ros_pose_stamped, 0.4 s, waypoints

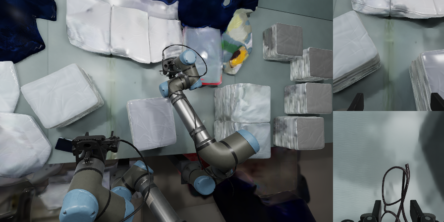R 725 -57 88, 2 11 -99, 99 13 4, 41. L 373 311 434, 47 0 -88, 1 -100 1, 88. Camera 453 196 1081, 1 -23 -97, -1 -97 23
right_pose: {position: {x: 0.7250, y: -0.0566, z: 0.0879}, orientation: {x: -0.657, y: -0.752, z: -0.048, w: 0.027}}
right_gripper: {position: 0.0413}
left_pose: {position: {x: 0.3727, y: 0.3110, z: 0.4335}, orientation: {x: 0.971, y: 0.007, z: 0.240, w: 0.002}}
left_gripper: {position: 0.0876}

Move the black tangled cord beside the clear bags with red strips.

right_pose: {position: {x: 0.7358, y: -0.0626, z: 0.0242}, orientation: {x: -0.665, y: -0.747, z: 0.000, w: 0.002}}
right_gripper: {position: 0.0013}
